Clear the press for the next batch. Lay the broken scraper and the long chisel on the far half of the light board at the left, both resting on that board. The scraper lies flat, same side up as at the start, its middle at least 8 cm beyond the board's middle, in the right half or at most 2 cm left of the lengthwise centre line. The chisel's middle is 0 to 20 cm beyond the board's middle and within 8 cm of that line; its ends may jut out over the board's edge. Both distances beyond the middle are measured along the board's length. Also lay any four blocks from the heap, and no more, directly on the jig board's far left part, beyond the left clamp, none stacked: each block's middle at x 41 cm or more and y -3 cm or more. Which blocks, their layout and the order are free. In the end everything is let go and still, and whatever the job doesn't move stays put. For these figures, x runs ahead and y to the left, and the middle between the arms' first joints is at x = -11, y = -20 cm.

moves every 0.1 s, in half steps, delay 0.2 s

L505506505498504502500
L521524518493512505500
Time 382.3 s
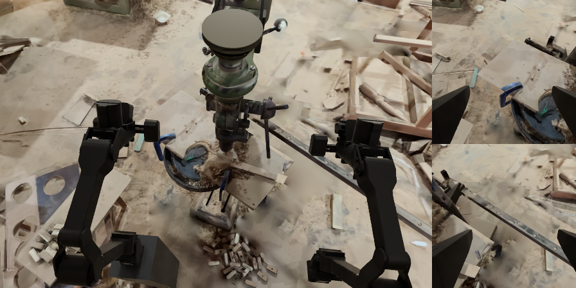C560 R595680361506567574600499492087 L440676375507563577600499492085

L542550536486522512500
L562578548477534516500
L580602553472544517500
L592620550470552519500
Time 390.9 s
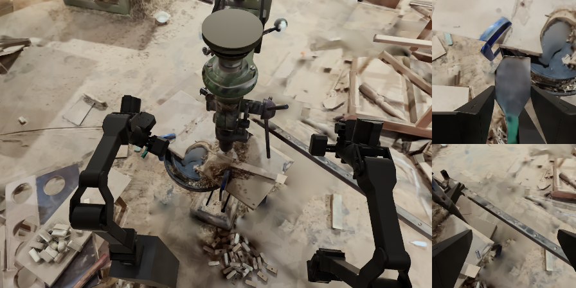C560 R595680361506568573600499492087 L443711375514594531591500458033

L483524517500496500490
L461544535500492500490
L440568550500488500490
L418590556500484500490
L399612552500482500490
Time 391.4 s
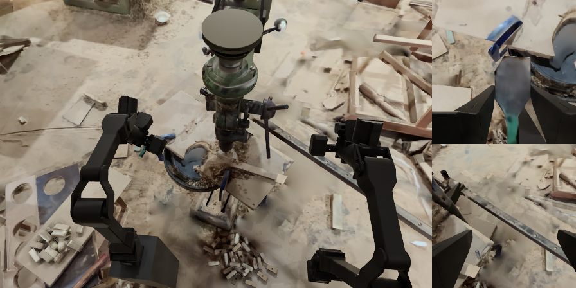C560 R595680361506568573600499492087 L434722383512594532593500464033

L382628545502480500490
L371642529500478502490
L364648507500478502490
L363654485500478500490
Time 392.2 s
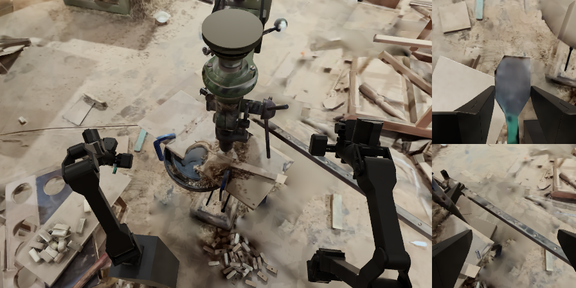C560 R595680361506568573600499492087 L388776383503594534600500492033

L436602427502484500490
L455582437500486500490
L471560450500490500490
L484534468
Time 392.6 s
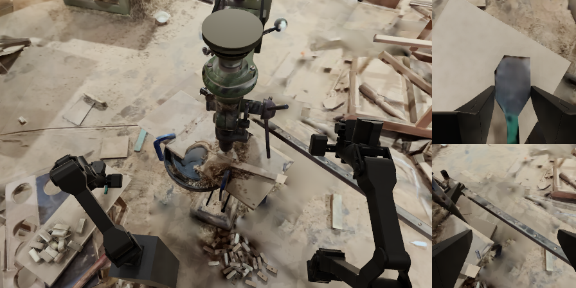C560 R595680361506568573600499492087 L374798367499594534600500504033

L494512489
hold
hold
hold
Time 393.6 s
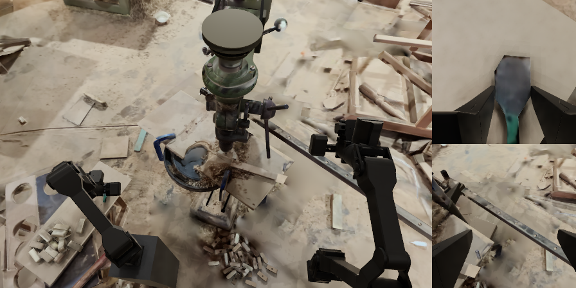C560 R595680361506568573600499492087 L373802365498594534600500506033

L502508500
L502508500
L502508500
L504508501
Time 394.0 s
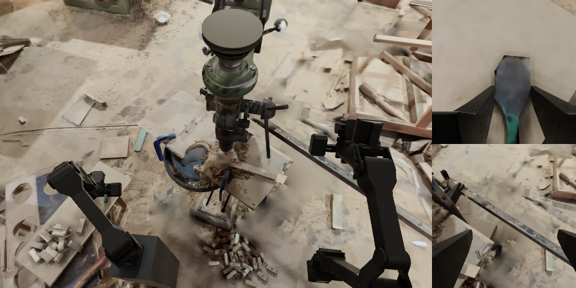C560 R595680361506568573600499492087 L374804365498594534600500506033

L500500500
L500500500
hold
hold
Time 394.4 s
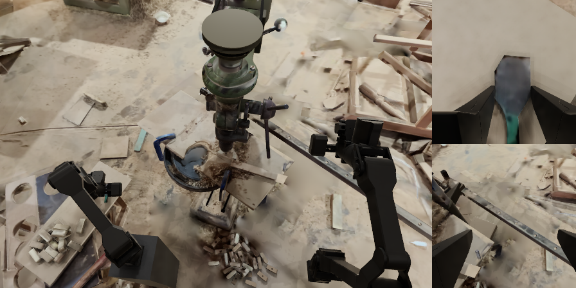C560 R595680361506568573600499492087 L374804365498594535600500506033

L500500498
L500498498
L502498498
hold
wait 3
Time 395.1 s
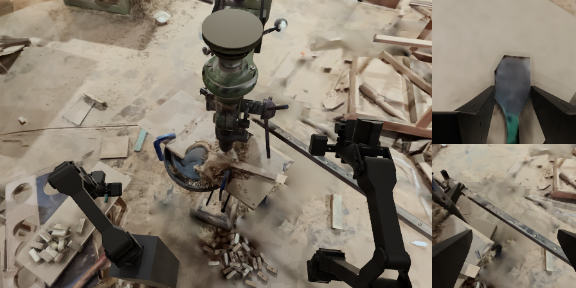C560 R595680361506568573600499492087 L374804365498594534600500506033

L500500500500500500517
L500500500502500500517
L500500500500500500517
hold
L498486502
L498476500
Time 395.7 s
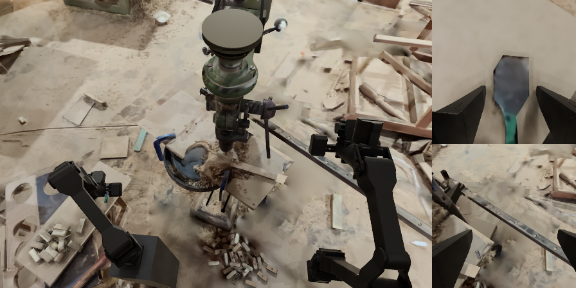C560 R595680361506568573600499492087 L374804365498594534600500506050

L499470496
L498468491
L491470484
L487474481
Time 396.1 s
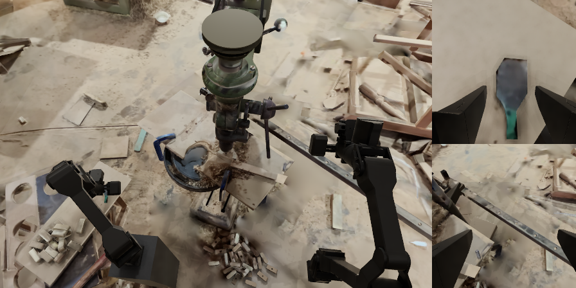C560 R595680361506568573600499492087 L373797364498594534600500506050

L492486488
L499496496
hold
hold
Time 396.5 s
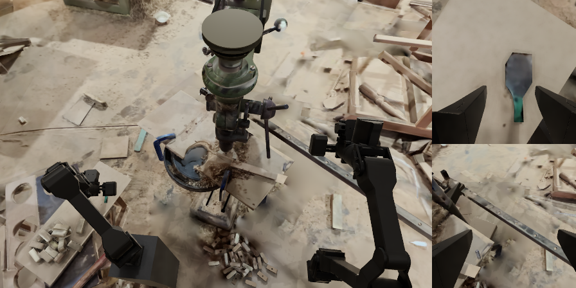C560 R595680361506568573600499492087 L372795363498594534600500505050

L479502480502492500500
L435506435504474501500
L403508398504460501500
L419506410504464501500
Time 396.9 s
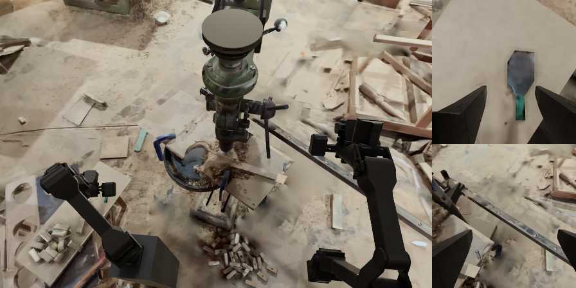C560 R595680361506568573600499492087 L366795358495593536599500513050

L466504455500484500500
L496502491
hold
hold
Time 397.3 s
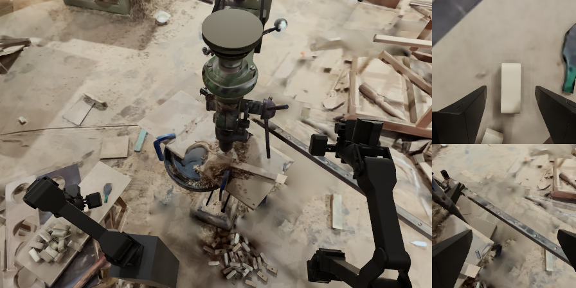C560 R595680361506568573600499492087 L356796347489593535596500528050

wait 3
L500506500502500498485
L498510500502500500485
L500512502500500500495
L500512502500500500506
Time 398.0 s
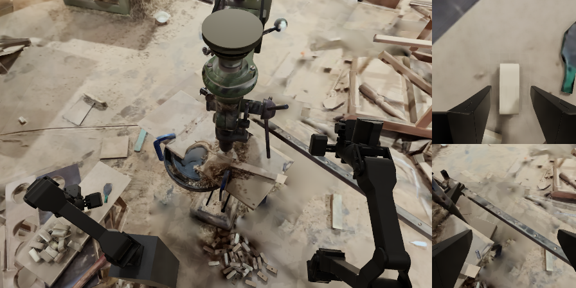C560 R595680361506568573600499492087 L356797346489593536596500528028

L500510502
L500508500
L500508502
L500510502
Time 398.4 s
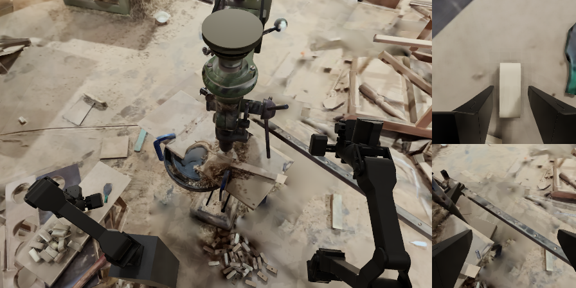C560 R595680361506568573600499492087 L356799347489593536596500528035

L500510500
L500508500
L502510500500502500500
L502510502
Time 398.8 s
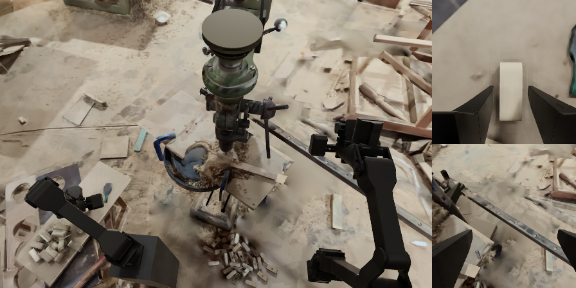C560 R595680361506568573600499492087 L356801347489593536596500528035

L500510500
L500508500
L502506498
hold
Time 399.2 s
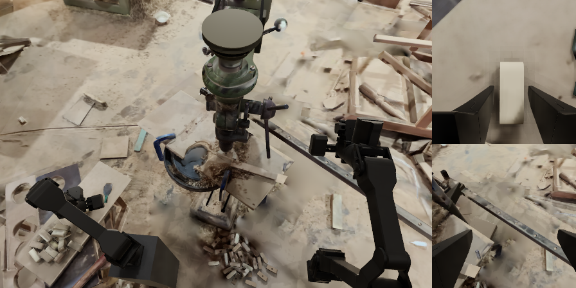C560 R595680361506568573600499492087 L356802347489593536596500528035

hold
hold
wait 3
L500500500500500500465
L500500502500500500465
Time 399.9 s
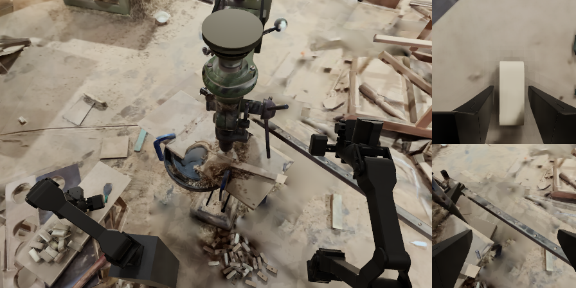C560 R595680361506568573600499492087 L356803347489593536596500528028

L500500500500500500479
L500498500500500500481
L500480498500500500481
L502460498500500500481
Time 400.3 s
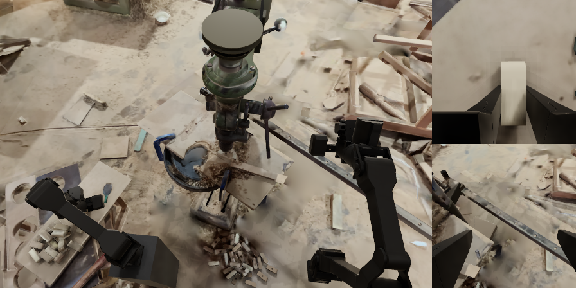C560 R595680361506568573600499492087 L356803347489593536596500527019

L511436518
L520424532
L531420551500498498490
L538422560
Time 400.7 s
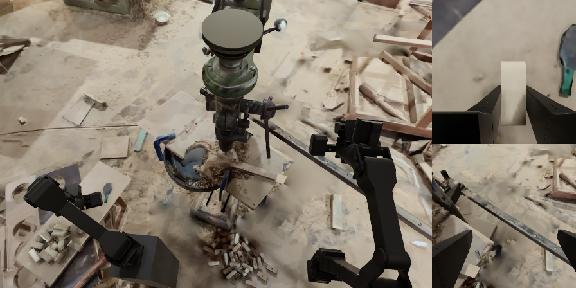C560 R595680361506568573600499492087 L358791350489593536596501527019

L541422565500496500490
L540422567
L539420566502496500490
L537420566
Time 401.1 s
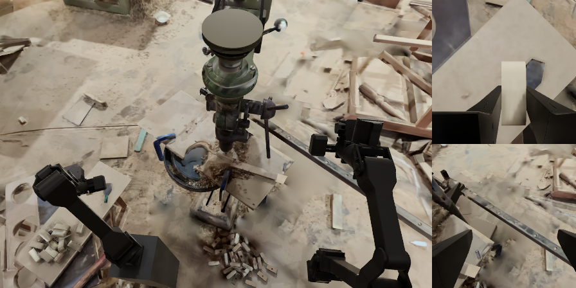C560 R595680361506568573600499492087 L365776362489593536596500529019

L539420566500496500490
L538420568
L539420566500496500490
L539420566
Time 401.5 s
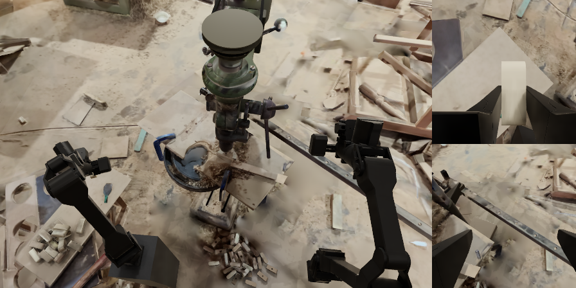C560 R595680361506568573600499492087 L373761376488593535595501530019

L539420566500496498490
L539420566
L539424564500496500490
L537426564
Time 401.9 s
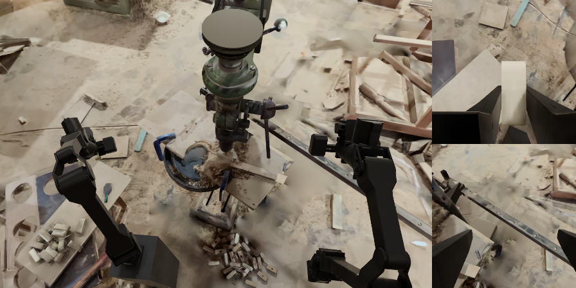C560 R595680361506568573600499492087 L381743391488593535595500532019

L531434555
L528444546502498500490
L514470525
L505490507
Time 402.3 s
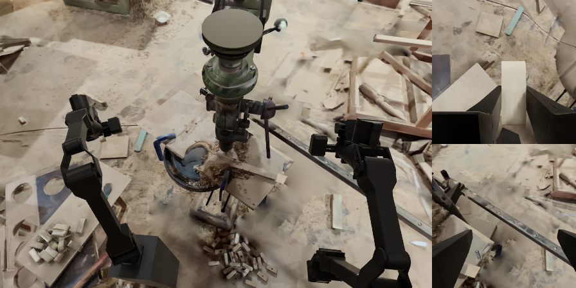C560 R595680361506568573600499492087 L387731402487592536594500534019

hold
hold
hold
hold
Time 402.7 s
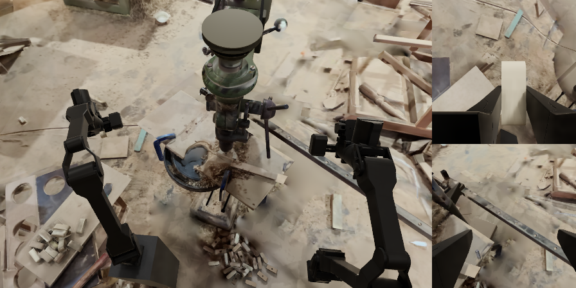C560 R595680361506568573600499492087 L387731402487593536594500535019

L516502511498504500490
L560506538500510500490
L626514566500520500490
L686520582500528498490
L730526577498534498490
L753530559498534498490
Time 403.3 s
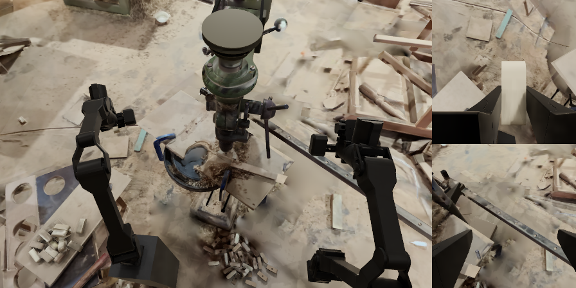C560 R595680361506568573600499492087 L409733413492593536598500522019

L756532534500534500490
L735528507500530498490
L687524490500524500490
L614514489500516500490
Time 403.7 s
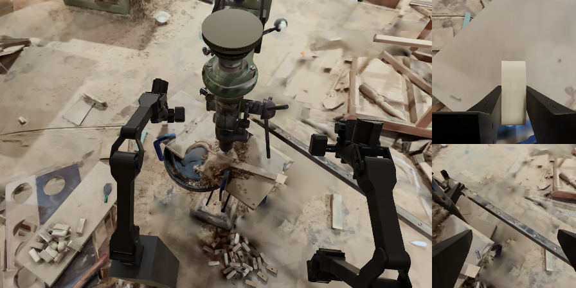C560 R595680361506568573600499492087 L460740421501593537600500497019

L544508494
L504502501
hold
hold
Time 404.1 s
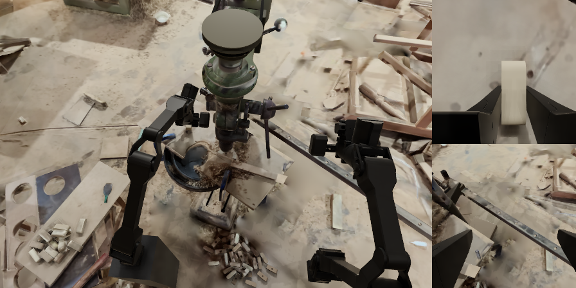C560 R595680361506568573600499492087 L474742419504593537600500491019

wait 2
L500502502
L502508500
L500508502
L500510500
L500512498
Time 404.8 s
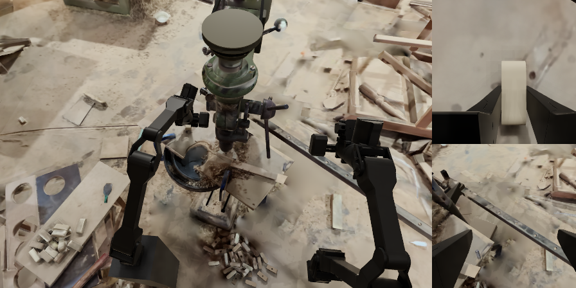C560 R595680361506568573600499492087 L474743420504593537600500491019

L502510498
L502512498
L500512500
L500510500
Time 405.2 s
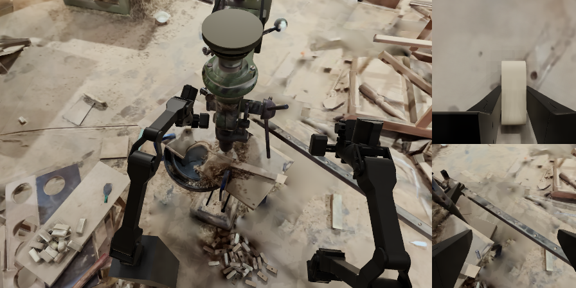C560 R595680361506568573600499492087 L474745420504593537600500491019

L498506500
hold
hold
hold
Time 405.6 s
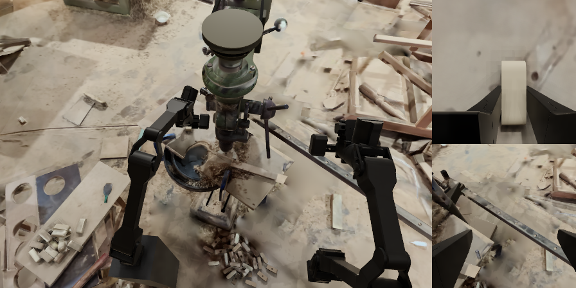C560 R595680361506568573600499492087 L474745420504593537600500491019

hold
hold
hold
L500500500
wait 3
L500500500500500500540
L500500500500500500540
L500500500500500500540
L500498500500500500531
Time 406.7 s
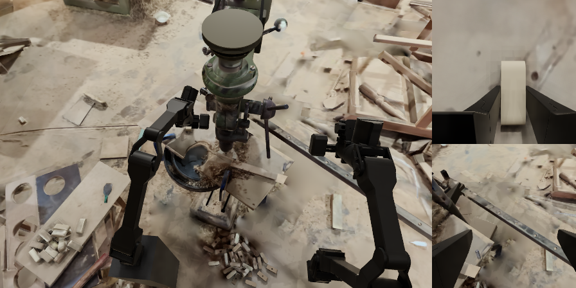C560 R595680361506568573600499492087 L474746420504593537600500491053

L500480500500500500511
L500468500500500500507
L481448494
L461434489
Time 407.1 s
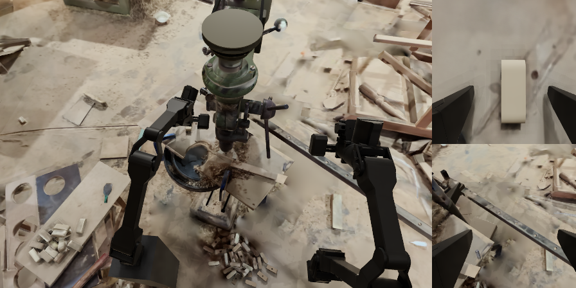C560 R595680361506568573600499492087 L474743420503593536600500491076

L437432480
L422434473
L418440472
L418442472
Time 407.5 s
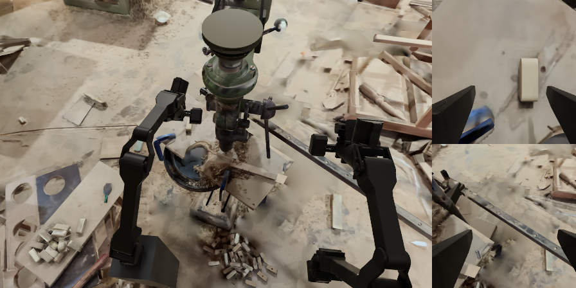C560 R595680361506568573600499492087 L460728416503593536600500492074

L431450477
L439456478
L468476488
L491492494
